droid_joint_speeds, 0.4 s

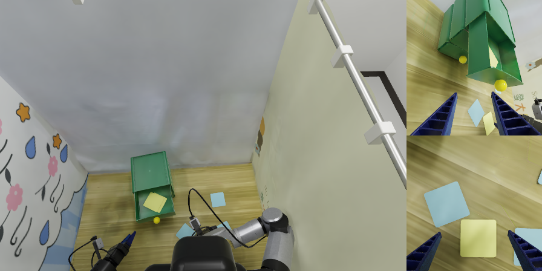R joints -62 -36 90 -130 -25 83 -7, 235 -17 76, 37 22 -90, 50 -86 0, 96. L joints 67 72 3 -134 53 -21 43, 226 293 198, 83 -35 -43, 13 -64 76, 51. Camera 67 -22 1368, 49 -2 -87, -3 -100 0

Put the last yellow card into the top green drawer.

[0.09, 0.00, 0.07, 0.08, 0.11, -0.06, 0.04, 0.06, 0.00, 0.00, 0.00, 0.00, 0.00, 0.00, 0.00, 0.50]
